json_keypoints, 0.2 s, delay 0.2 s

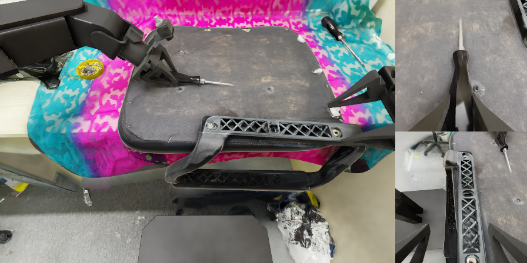R 390 -226 143, 7 77 -64, 100 -8 1, 74. L 571 90 78, -4 -72 -70, -100 7 -1, 24. Base. Camera 218 27 401, 51 0 -86, 0 -100 -1
{"right": {"points": [381.3, -317.8, 219.9, 342.9, -221.8, 143.1, 436.6, -229.7, 143.8]}, "left": {"points": [575.8, 176.3, 161.5, 548.7, 91.9, 77.7, 592.7, 88.9, 78.1]}, "base": [0.0, 0.0, 0.000]}

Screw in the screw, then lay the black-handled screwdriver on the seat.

{"right": {"points": [381.4, -317.7, 219.9, 342.3, -221.6, 143.1, 437.2, -229.6, 143.8]}, "left": {"points": [573.5, 181.3, 151.1, 558.6, 96.4, 67.1, 578.5, 95.2, 67.1]}, "base": [0.0, 0.0, 0.001]}
